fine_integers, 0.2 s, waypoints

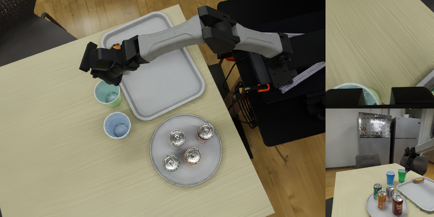R 592 -80 104, 55 -19 -81, -44 -89 -9, 6. Camera 490 322 1104, -6 -25 -97, -97 25 -1
59154,-7951,10408,28491,-7103,9491,585

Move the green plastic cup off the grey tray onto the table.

59996,-7736,10798,28407,-7423,9873,348
